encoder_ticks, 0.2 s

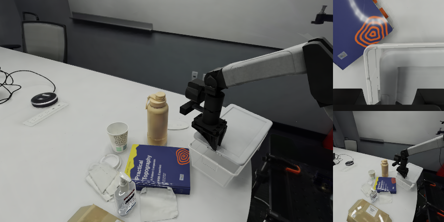R joints -18 134 103 -61 0 1, 376 -117 153, -2 1 -100, -33 -95 -1, 22. Camera 374 389 619, 30 -76 -57, -92 -40 4
1847,3568,3221,1356,2043,2064,22

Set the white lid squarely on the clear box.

1848,3574,3226,1357,2054,2063,0
